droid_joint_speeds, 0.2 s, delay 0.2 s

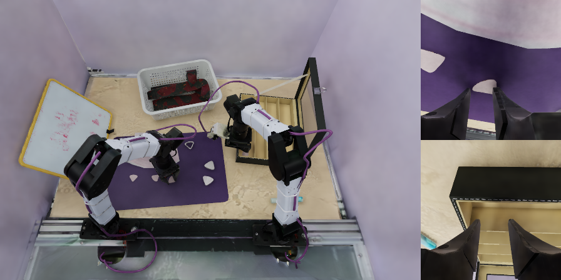R joints 25 116 89 -65 0 -61, 337 -187 66, -4 -3 -100, 100 -7 -4, 34. L joints -37 101 57 -45 0 -72, 202 110 15, -1 -1 -100, 56 -83 0, 26. Camera -158 -18 990, 49 -2 -87, 3 -100 4

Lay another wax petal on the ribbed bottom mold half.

[-0.04, 0.19, 0.31, -0.11, -0.01, 0.56, 0.59, -0.45, 0.43, 0.73, -0.28, -0.01, -0.20, 0.79]
